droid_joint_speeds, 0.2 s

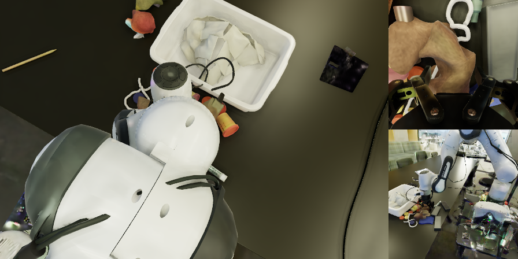R joints -15 46 19 -121 -38 160 -51, 521 77 38, -3 1 -100, -100 8 3, 74. Camera 286 -114 1029, 25 14 -96, 48 -88 0

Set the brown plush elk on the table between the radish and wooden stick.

[0.01, -0.03, -0.03, -0.09, -0.04, 0.09, 0.02, 0.16]
